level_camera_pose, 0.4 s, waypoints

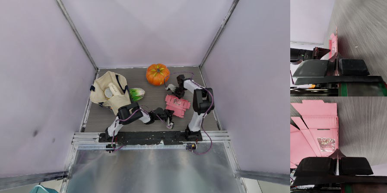R 290 924 515, -12 99 9, 39 -3 92, 1. L 214 916 367, 94 29 16, -20 88 -43, 1. Camera 951, -2 87 50, 100 3 0
R573731379488599509539497592001 L554729342594529516480588457001

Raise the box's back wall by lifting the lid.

R573730379489599507538498592014 L554728342595528516481589458000
